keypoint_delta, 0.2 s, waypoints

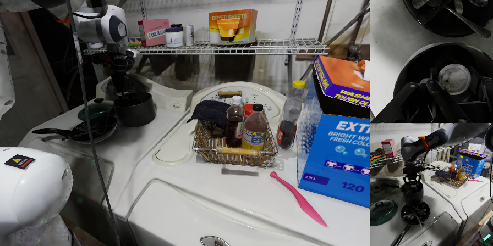R -310 311 802, -12 98 -13, -69 1 72, 41. Camera 452, -4 51 86, 100 7 0

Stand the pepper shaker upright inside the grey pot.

R502543505472501529527500472
